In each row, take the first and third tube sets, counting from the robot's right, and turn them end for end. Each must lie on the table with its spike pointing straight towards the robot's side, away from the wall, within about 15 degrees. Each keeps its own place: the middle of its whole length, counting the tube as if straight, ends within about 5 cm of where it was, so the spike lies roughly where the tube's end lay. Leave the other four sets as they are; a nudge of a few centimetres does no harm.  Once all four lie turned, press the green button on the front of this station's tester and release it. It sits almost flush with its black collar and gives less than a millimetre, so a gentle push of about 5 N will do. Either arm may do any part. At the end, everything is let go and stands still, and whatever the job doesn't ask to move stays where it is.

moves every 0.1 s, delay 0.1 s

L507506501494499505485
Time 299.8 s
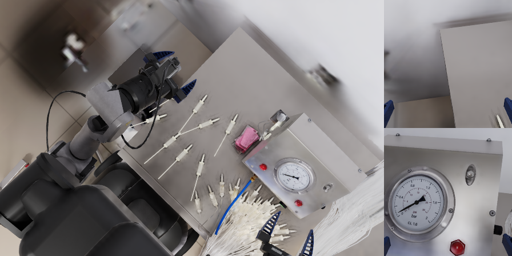C586 R576756202547528584587501451102e480741121 L495760316563559550562500422102e412755245

L514512502488497510485
L523515502488497511477e490468589
L526520501489499512484e485453597
L515519502494500511492e496463563
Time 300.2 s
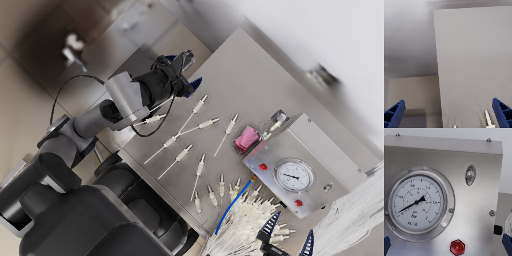C586 R576756202547528584587501451102e480741121 L502766315554573541566493426078e414749264

L512517499495499509484
L516525488489498510484
L511518492493499508492e516473529
L506516489494498508484e515474523
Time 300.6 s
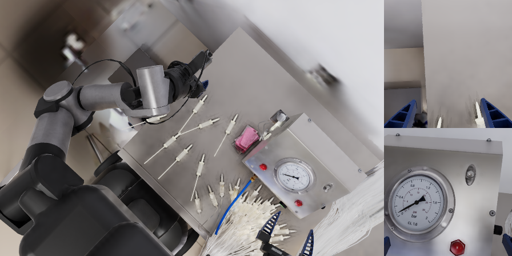C586 R576756202547528584587501451102e480741121 L508776313541585532569494428059e418735284

L504523480490497511485
L503516485493498509492
L499514483493498508483
L495518476491497510484
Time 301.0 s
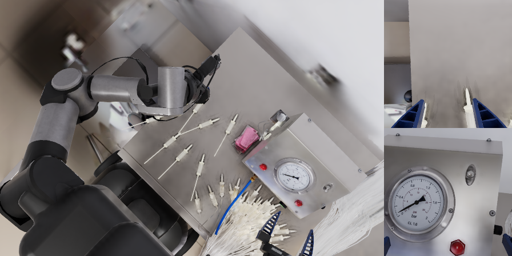C586 R576756202547528584587501451102e480741121 L509784304528593521573493432037e425727290

L496514483494498508492
L496510486495498507500
L494510483494497508500
L494509485495498507500
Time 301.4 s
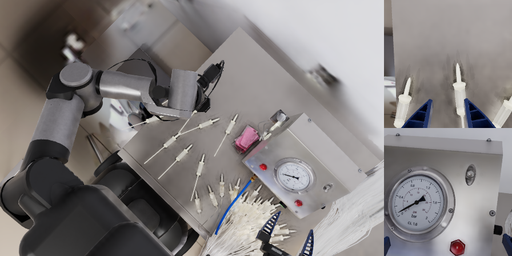C586 R576756202547528584587501451102e480741121 L507789297518597514576495435029e430723292

L496507490496499505500
L497506492497499504500
L497504492497499504500
L497503493496499505500
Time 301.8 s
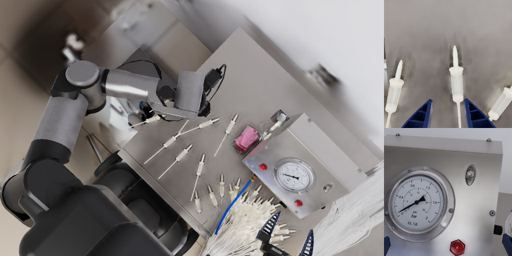C586 R576756202547528584587501451102e480741121 L505792293510599508578497437029e434720293

L498503494496498505500
L498503495497498504500
L498503494497499504500
L498503494497499504500e509488503
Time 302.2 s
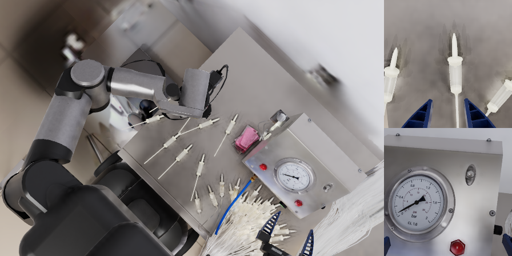C586 R576756202547528584587501451102e480741121 L504793290503600502579499439029e438717293

L499502495498499503500e508487504
hold
hold
hold
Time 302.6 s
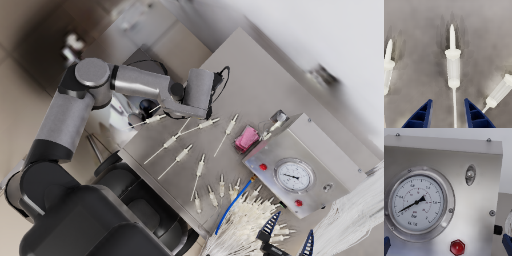C586 R576756202547528584587501451102e480741121 L503794289500600500580500440029e440715294

hold
L504509503
L508517505
L508523503
L507524502
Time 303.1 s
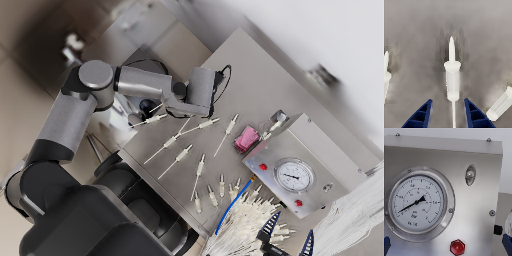C586 R576756202547528584587501451102e480741121 L506799291501600501580500440029e442716292

L502521500e509501495
L500517498e506499498
L499510501
L500507499
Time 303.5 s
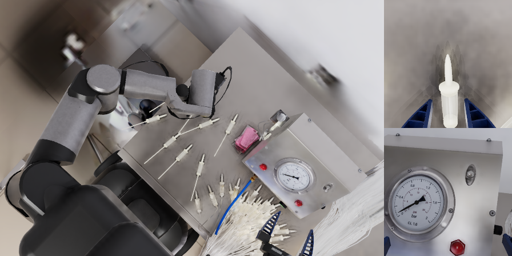C586 R576756202547528584587501451102e480741121 L507806291500600500580500440029e445717291

L501504498499500500471
L500502498499500501471
L500501499500500500486
L500500499500500500491
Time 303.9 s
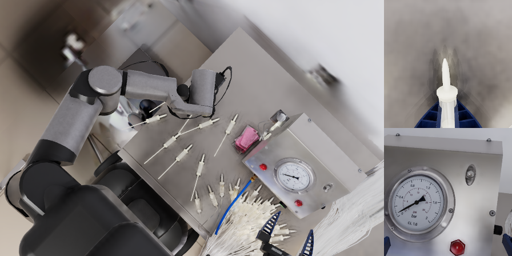C586 R576756202547528584587501451102e480741121 L507807291500600500580500441010e445717290

L500500499500500500491
L499500499500500500491
L499494499
L499487500
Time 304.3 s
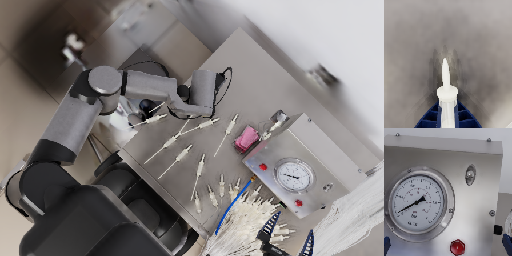C586 R576756202547528584587501451102e480741121 L506807291500600500580500440010e445717291

L501477501
L502471500
L502481501
L502494501e502491503
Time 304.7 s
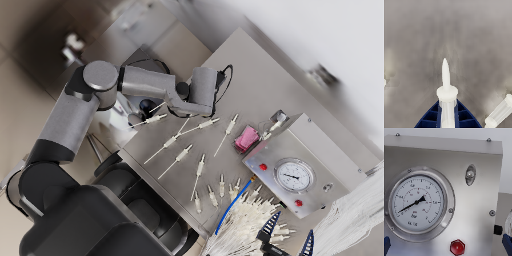C586 R576756202547528584587501451102e480741121 L506799291500600500580500441010e444714293

Le502493502
hold
hold
hold
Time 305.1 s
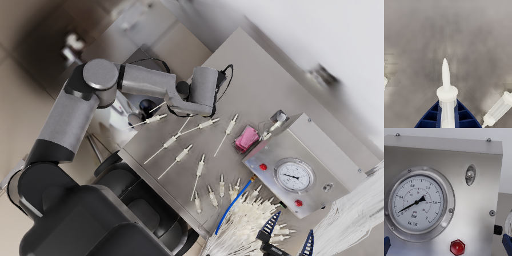C586 R576756202547528584587501451102e480741121 L507798291500600500580500441010e443712294

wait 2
L491498489500509500491
L482496478500517500491
L486498484500534501491
L494500495500549501491
L500499500500552500491
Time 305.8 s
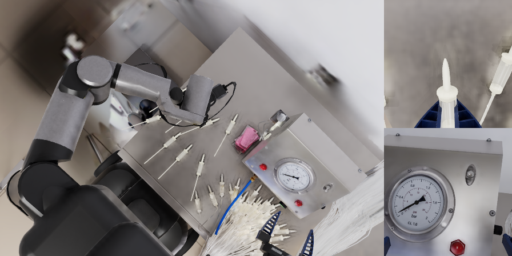C586 R576756202547528584587501451102e480741121 L502797285500600500542500409010e441710296

L500500500500552500491e504484504
L500500500500553500491e504484504
L499499502501553500491
L500499500500553500491
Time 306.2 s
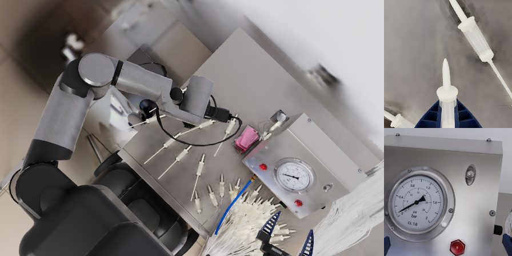C586 R576756202547528584587501451102e480741121 L502797285500600500472500404010e442705297

L500500500500552500491
L500500500500552500491
L500500500500553500491
L500499500500553500491
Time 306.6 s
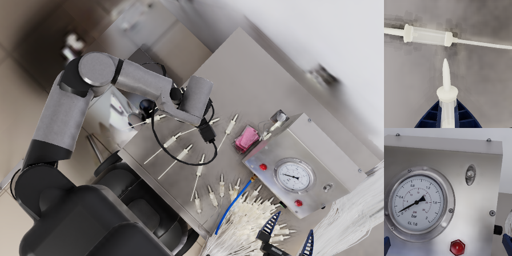C586 R576756202547528584587501451102e480741121 L502797285500600500407500464010e443703297

L500499500500552500491
L500500500500551500491
L500500500500551500491
L493503492500537500491
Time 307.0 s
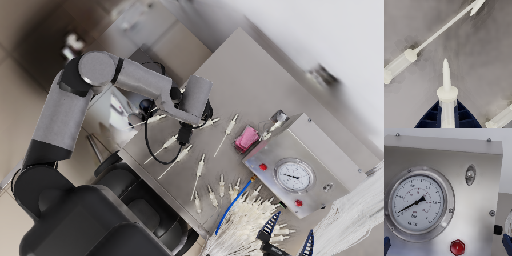C586 R576756202547528584587501451102e480741121 L502797285500600500410500543010e442701298

L488506485500522500491
L490506488500511500491
L492509492500508500491
L493511493500510500491
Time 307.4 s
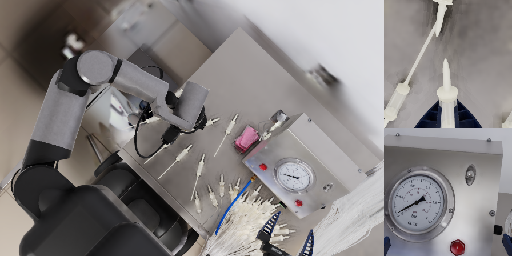C586 R576756202547528584587501451102e480741121 L499799281500600501420500560010e441701298

L492512492499510501491
L495510493499509500491
L497506495500505500491
L498505497
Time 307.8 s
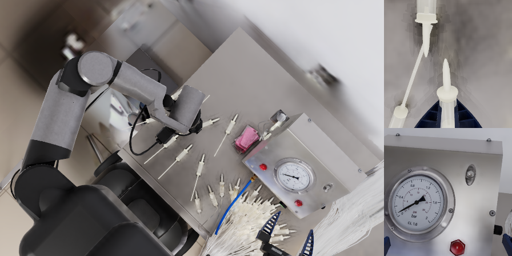C586 R576756202547528584587501451102e480741121 L496803279500600500428500570010e441703298

L500506498
L500508498
L500508498
L499507498
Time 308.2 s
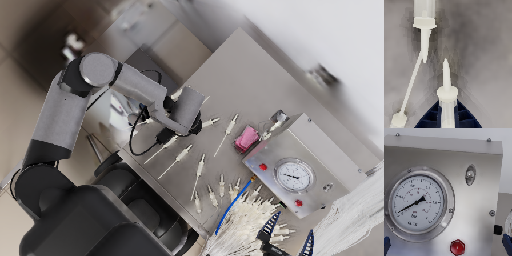C586 R576756202547528584587501451102e480741121 L496805279500600500429500570010e441704297

L500506499
L500504499500500500518
L500503498500500500518
L500502498499500500513
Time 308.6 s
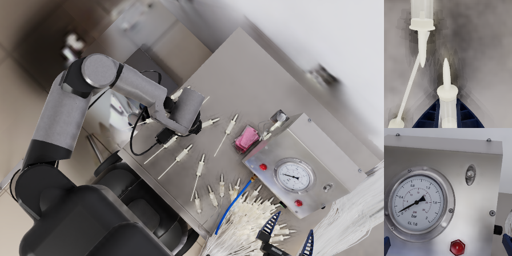C586 R576756202547528584587501451102e480741121 L496807279500600501429500570019e441705297

L500501498
hold
hold
L500488499
L500475499
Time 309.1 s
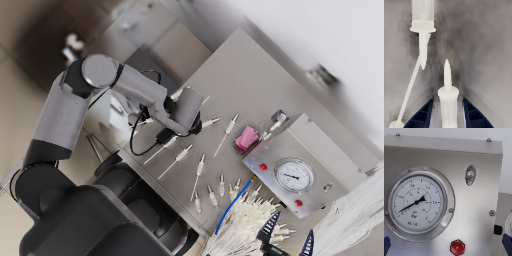C586 R576756202547528584587501451102e480741121 L496806279500600500429500570026e441705297

L510474500502497499500
L517479498503494499500
L527485494502495499500
L534489494501495499500
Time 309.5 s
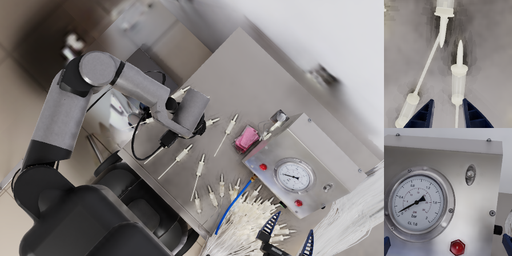C586 R576756202547528584587501451102e480741121 L500798278501600502425499566026e444701297

L531492494501496499500
L530495494501496499500
L533497494502495499500
L531497494502495499500
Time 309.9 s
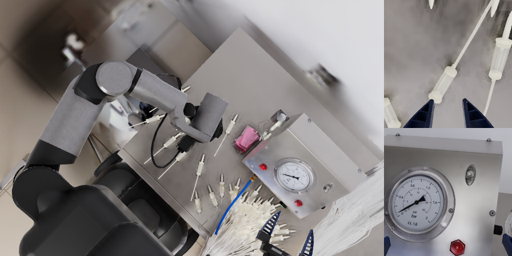C586 R576756202547528584587501451102e480741121 L513795276502600504420499561026e454701292

L529498494501496499500
L527498495501496499500
L523498495501497499500
L518498496
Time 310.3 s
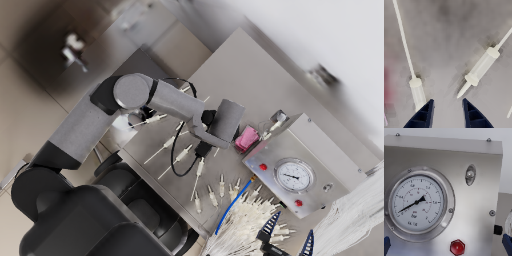C586 R576756202547528584587501451102e480741121 L525794273503600506417499555026e463703285

L513499497500498500500
L511498497500497499500
L509498498e509494493
L508498498501498500500e509493493
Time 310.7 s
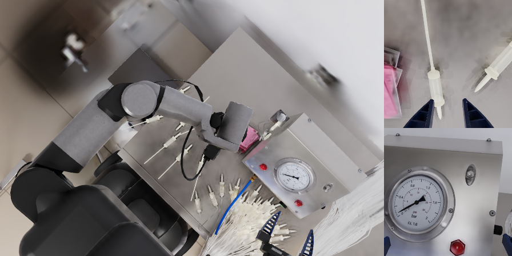C586 R576756202547528584587501451102e480741121 L530794272504600506415500553026e467703281

L507498500
L506499498501499500500
L506499499501498499500
L506499499
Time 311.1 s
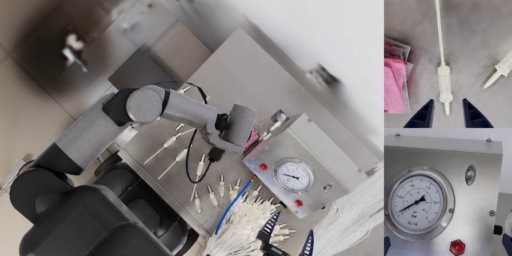C586 R576756202547528584587501451102e480741121 L533794271504600508413500550026e470702278

L505499500
L503499499
L502499499
hold
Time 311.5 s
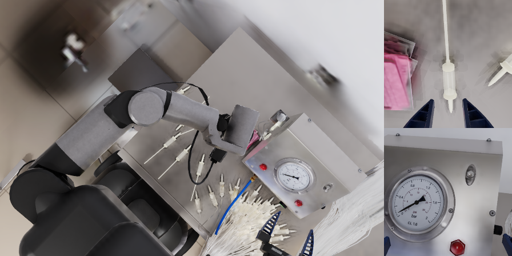C586 R576756202547528584587501451102e480741121 L535793271504600508413500550026e471702277

hold
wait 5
L500509501500499500500
L501519503
L499526504
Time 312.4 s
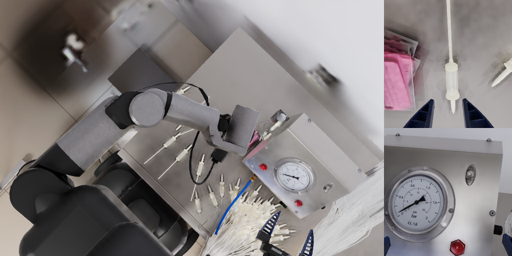C586 R576756202547528584587501451102e480741121 L535795272505600508413500549026e471703276

L499527504500499501500
L499522503
L499518501
L499512501
